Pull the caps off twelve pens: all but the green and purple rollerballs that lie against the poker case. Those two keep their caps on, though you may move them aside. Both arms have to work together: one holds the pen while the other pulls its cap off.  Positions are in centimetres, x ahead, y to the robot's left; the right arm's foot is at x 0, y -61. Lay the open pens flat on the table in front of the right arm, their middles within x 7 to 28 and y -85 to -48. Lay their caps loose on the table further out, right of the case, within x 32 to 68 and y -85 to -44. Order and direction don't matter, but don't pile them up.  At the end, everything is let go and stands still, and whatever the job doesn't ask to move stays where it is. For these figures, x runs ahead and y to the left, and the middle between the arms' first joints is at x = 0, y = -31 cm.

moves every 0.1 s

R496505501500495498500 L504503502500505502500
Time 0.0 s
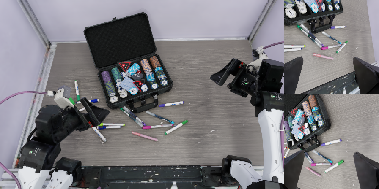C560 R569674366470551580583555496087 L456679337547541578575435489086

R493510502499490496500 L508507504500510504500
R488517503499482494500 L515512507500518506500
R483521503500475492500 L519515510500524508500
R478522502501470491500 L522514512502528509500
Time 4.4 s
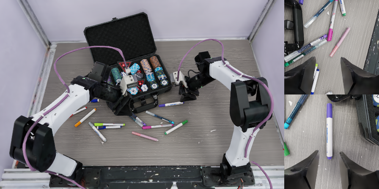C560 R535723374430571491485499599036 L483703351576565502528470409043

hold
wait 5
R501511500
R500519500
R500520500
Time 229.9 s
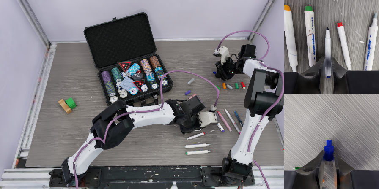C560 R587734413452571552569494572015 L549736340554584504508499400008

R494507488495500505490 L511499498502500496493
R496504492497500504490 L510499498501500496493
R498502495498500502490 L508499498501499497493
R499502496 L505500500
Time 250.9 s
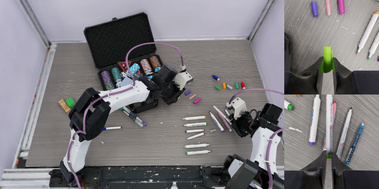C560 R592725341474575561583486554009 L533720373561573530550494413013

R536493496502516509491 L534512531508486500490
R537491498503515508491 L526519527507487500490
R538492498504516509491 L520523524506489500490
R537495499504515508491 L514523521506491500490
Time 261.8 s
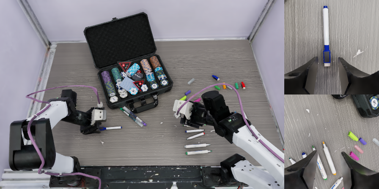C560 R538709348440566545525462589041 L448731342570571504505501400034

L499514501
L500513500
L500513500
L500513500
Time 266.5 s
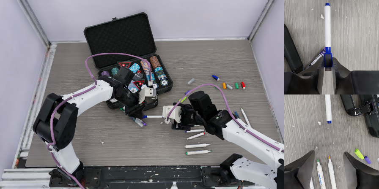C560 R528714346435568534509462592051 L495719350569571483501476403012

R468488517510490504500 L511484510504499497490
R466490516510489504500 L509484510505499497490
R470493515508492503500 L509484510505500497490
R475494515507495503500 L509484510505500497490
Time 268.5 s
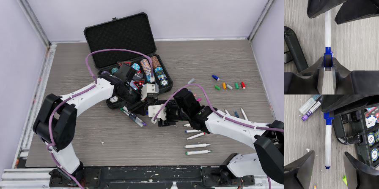C560 R512716353429562532499453588051 L498715353571570487501480402012

hold
hold
hold
hold
hold
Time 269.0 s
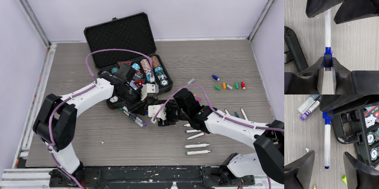C560 R512716353429562533499453588051 L498715353571570487501480402012

R500501498500500500474
R500501497500500500474
R500501497500500500460
R501502497499500500473
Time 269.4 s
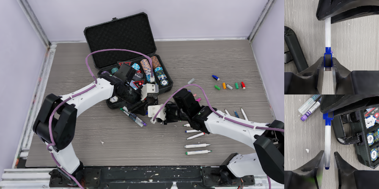C560 R512716353429562533499453588013 L498715353571570487501480402012

R502502498499500500482
R501501498500500500492
R501501498500500500492
R501501498500500500492
R505504499499501499492 L496503498499500502490
R509507499499503497492 L493505498498499503490
R512510500498504495492 L488507498498498505490
R516513500498505494492 L483509497497498507490
R519515499497505493492 L475511496497497508490
R522517500497506492492 L466512495496497509490
R523519499497507491492 L458514495496496510490
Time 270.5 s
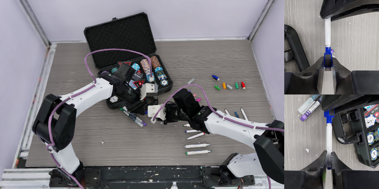C560 R512716353429562533499453588008 L497715353571570487502481402013

R526522497496507489492 L451515494495496511490
R524519497496506490492 L458513491496498509490
R520516497496505492492 L466510489497500507490
R532513497496506494492 L490508497499498504490
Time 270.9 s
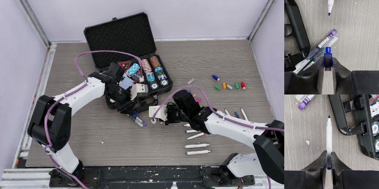C560 R516720354436567537501453588008 L485718354566575489509478403013

R544512496495507495492 L510506506500495502490
R540511495495506496492 L514505507500496501490
R539508492495507498492 L525505514501493499490
R537509489493507499492 L532505521502491498490
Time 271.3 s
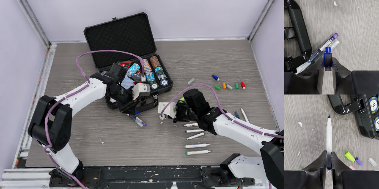C560 R528720356441568543511454588008 L489718355566575493512480403012

R544512486491509499492 L540504528503489497490
R537511489492508499492 L533503524503490498490
R532511487491508500492 L534502526503489497490
R531513485490508501492 L535502528504488497490
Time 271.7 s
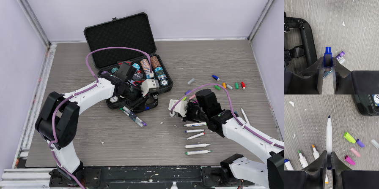C560 R538720356445569548521456587008 L497718360568573499518482403013

R536513484489511501492 L541502532504487496490
R530512486490510501492 L535502527504489497490
R530512485490510502492 L535502527504489497490
R533514484489512504492 L536501529505488497490
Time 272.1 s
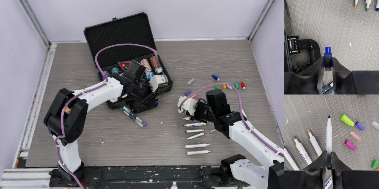C560 R549720356451570552534460585008 L509718367570571508526484405013

R536514483488513504492 L538501530505488496490
R540512484488516505492 L540502530505488496490
R538512483488515506492 L539501531505487496490
R532513482489513507492 L533500528505488497490
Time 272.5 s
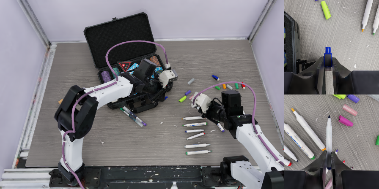C560 R561720356458571557549464579008 L519719373571569515533487407013

R533513482489513507492 L535500528506488497490
R532513482490513508492 L536500529506488497490
R526512483490510508492 L532501527506489497490
R529510485492512508492 L534502527506489497490
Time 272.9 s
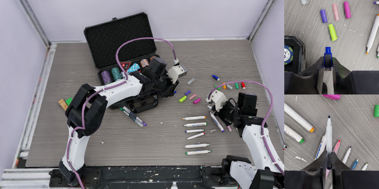C560 R575721354467572562567471569008 L529718379571566524540490409013

R529509486492511509492 L534502528506488497490
R524508488493509508492 L531501526505490497490
R528506489494511508492 L534501527506489497490
R528501493496511509492 L534502527506489497490
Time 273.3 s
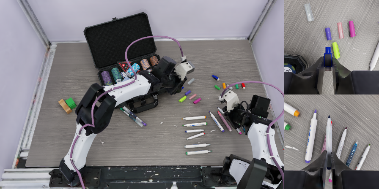C560 R587724351474574562580480556008 L539718385570563533547493412013

R524498495498509508492 L530501525505489497490
R529497497499511508492 L532503525505489498490
R529498496499511509492 L533505525505488498490
R524499497499509509492 L529505524505489498490
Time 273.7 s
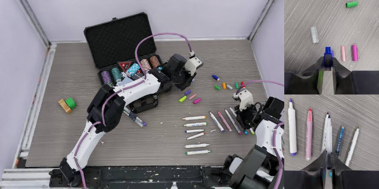C560 R599724350482574565590486542008 L550716393570558542553497416013

R529498497500511509492 L526515520504490500490
R529498498501512509492 L522523518502490501490
R525497499501510508492 L519522518502490501490
R530499499502513508492 L514529514501491501490
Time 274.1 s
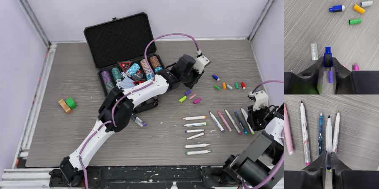C560 R610725348488574566596491527008 L558720397568556548558499419013

R529500501503513509492 L508533509501493502490
R525501502503511509492 L506528508501494501490
R520507502503509507492 L505524507502495500490
R512509504503505505492 L505517507502496498490
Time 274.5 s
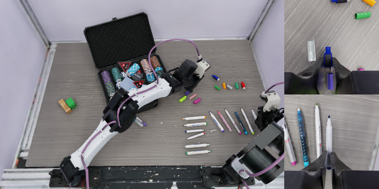C560 R619727347494573568599495514008 L558728398564559549561500420013

R507512504504503505492 L506511507503497497490
R504513503503503505492 L506512507503497497490
R501511501502502505492 L504514505502497498490
R496512499502501505492 L502518504501497499490
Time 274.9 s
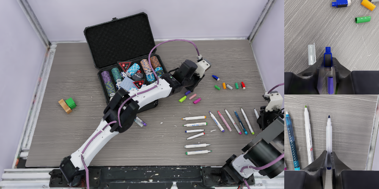C560 R622730349496572569599495511008 L560728399566556550561500421013

R493513498501500506492 L502519503501497500490
R491515497501500506492 L501520503501497500490
R491515497501499506492 L501522503
R491515497501499506492 L500523502
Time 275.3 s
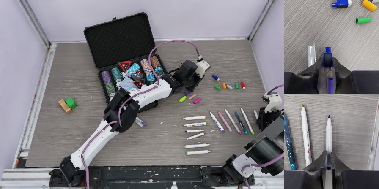C560 R623733349496572570599495510008 L560729399566556551561500421013

R491513497501499506492 L500522502
R491510497501499505492 L500520501
R490507497501499505492 L500518502
R490505497501499505492 L500517501
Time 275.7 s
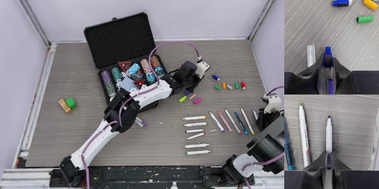C560 R623734349496571570599495510008 L560730399566556551561500421013

R490505496500499506492 L500517501
R489505496500499506492 L500517501
R490505496500499506492 L499516501
R491505496499499505492 L499511500
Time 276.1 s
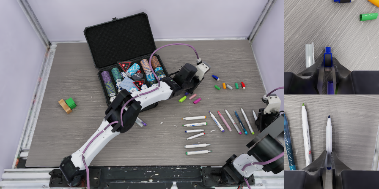C560 R622735349494571571599497511008 L560734399565556552562500422013

R494504497499499504492 L500503501
R496502498
R498500499
hold
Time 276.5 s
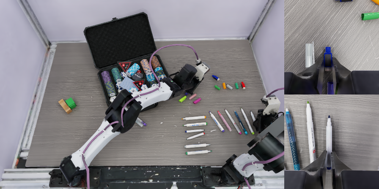C560 R620736348492571570599501511008 L560734400564556553563500422013

hold
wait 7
R501499500500500499514 L500499500500500500514
R501499500500500499510 L500499500500500500510
R502499500500500499509 L500499500500500500509
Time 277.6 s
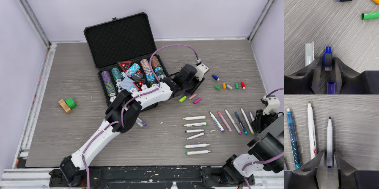C560 R620736348491571570599501511018 L560735399564556553563500422023

R503499500
R503499500
R503499500
R503483500 L498483498
R503467500 L496467496
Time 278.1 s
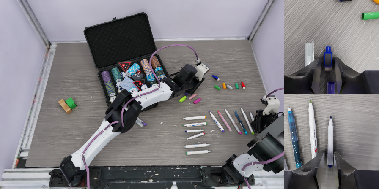C560 R619734348491571570599502512018 L560735399564556552563500422023

R503453501 L490450492
R503449501 L484434488
R498464497 L477428484500500499500
R494479494497501504500 L472432481
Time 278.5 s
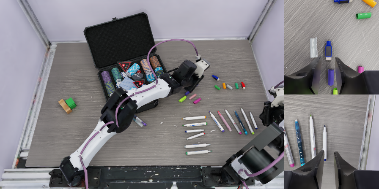C560 R622718350494569572599496512018 L556723396563557552563500422023

R493488494496501504505 L465450477500499500504
R495488495497501503505 L461469475499499502500
R499484498498501501509 L458481475498499502508
R501483499499501500506 L458484475499499501506
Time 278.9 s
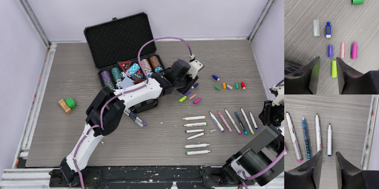C560 R620715349492570571599499512026 L545717387561562549563500422029

R501488500 L469481483
R501490499499501501506 L469476486502498497505
R501491500499501500506 L468474488503498497505
R502490500500501500505 L465479487502498498500
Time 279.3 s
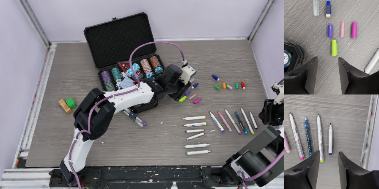C560 R620712348491571570599500512033 L536716380559565548563500422035

R503489501500501499506 L462478486502498498506
R503489501500501499506 L461479485502498498506
R503489501 L459482482502498498500
R503490501500501499506 L459483481502498499505
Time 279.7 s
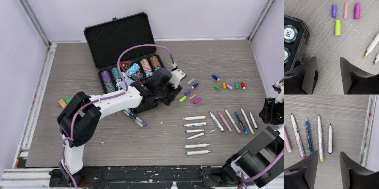C560 R620710348492571570599500512039 L524714373557566548564500423041

R502490501500501500506 L459484481502498499505
R502490501 L458485480501498499500
R503492501 L467488486
R502493501500501499506 L466490485501499500505
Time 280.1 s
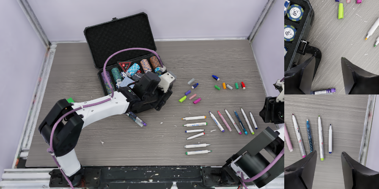C560 R620708348491571570599501512044 L515710368557566549566500425045

R502493501500501499506 L463493482500499501505
R503491501 L455498475498499502500
R504491501 L463497480
R504492501 L463496479499500502500
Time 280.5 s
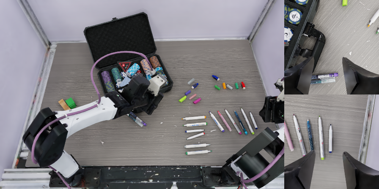C560 R620706348491571570599500512049 L505708363555566551567500426049

R503493501 L463500477498501503500
R503493501 L458505473496501504500
R503493501 L466504479497501504500
R503493501 L471503482498501503500
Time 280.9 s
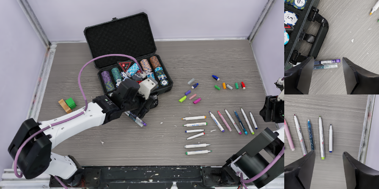C560 R620705348491571570599501512049 L496706357554567551568500427049

R503494501 L474506483497502504500
R503494501 L472510481497502504500
R503494502 L474508483497502504500
R503494502 L478507485498502503500
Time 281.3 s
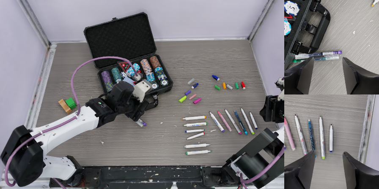C560 R619705348491571570599501512049 L492706354553568550569500427049

R504494502 L482507487498502503500
R504494501 L483508488498502503500
R504495501 L483509488497502503500
R504495501 L482508488498502503500
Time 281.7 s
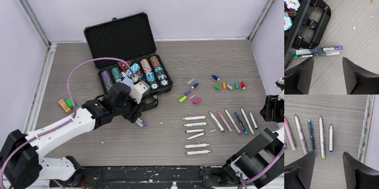C560 R619704348491571570599501512049 L489705352553569550569500427049

R504494502 L482508488498502503500
R504495502 L485508489498502503500
R503496502 L488508491498502503500
R502498500 L490509493498502503500
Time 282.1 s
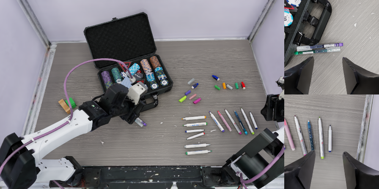C560 R620703348492571570599500512049 L487705351553569550569500427049

R502499500 L491509493498502503500
R502498500 L491509494498502502500
R502498501 L492508494498502502500
R501498501 L493507495
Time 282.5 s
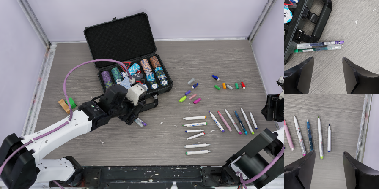C560 R620703348493571570599499511049 L486706351552570549568500427049

L496504496
L498501498
L499501499
hold
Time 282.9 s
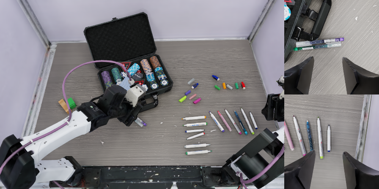C560 R621703348493571570599499511049 L484707350552571547567500426049

hold
hold
hold
hold
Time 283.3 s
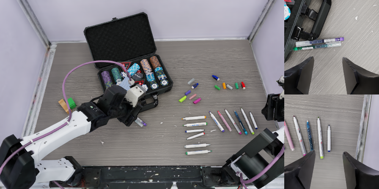C560 R621703348493571570599499511049 L484707349552571547567500426049

hold
hold
hold
hold
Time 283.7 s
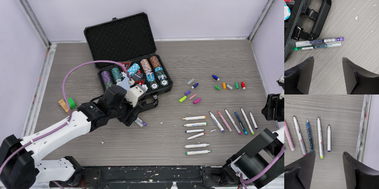C560 R621702348493571570599499511049 L484707349552571547567500426049

hold
hold
hold
hold
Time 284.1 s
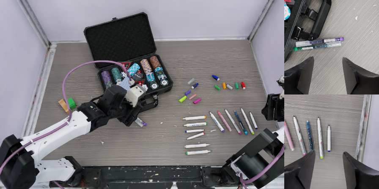C560 R621702348493571570599499511049 L484707349552571547567500426049

done
